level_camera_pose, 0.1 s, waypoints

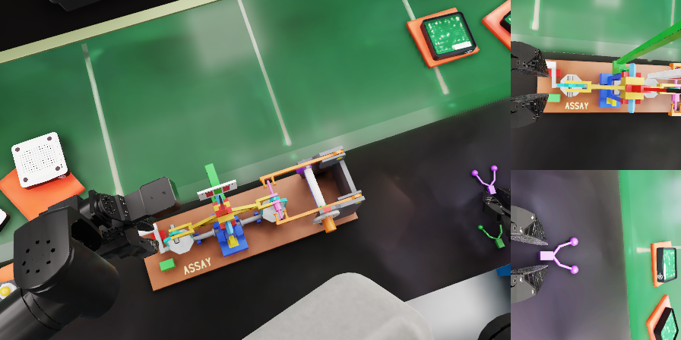R 515 1131 290, -18 68 71, 97 1 24, 27. L -186 959 168, 24 97 8, 34 0 -94, 21. Camera 1142, 0 96 29, 100 0 0
R629783323482568571597501524027 L453740292524597508534500406021

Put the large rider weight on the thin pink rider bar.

R629783323481568571597502524000 L453740292524597508534500406022
